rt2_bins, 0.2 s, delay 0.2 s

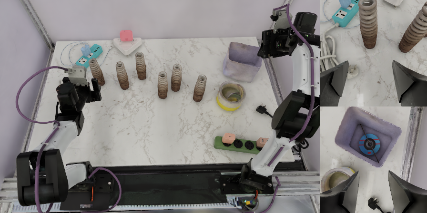R 476 -394 231, 72 17 -67, 22 -97 0, 50. L 360 323 143, 95 -4 -30, -4 -100 0, 76. Camera -184 15 936, 49 1 -87, 2 -100 -1

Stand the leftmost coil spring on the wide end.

1 128 128 128 128 128 128 106 128 128 128 128 128 128 28
